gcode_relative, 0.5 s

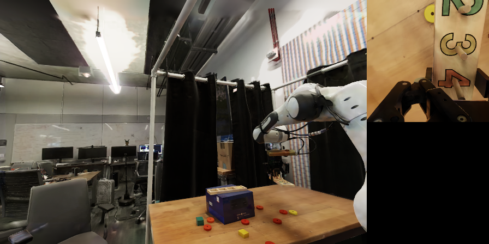R 570 -371 153, -3 1 -100, 59 81 -1, 54. Camera -63 498 392, 91 -40 14, -39 -92 -4

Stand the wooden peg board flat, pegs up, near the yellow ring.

G91 G1 X-60.6 Y-55.3 Z-10.4 A0.1 B0.0 C3.7 S13.4
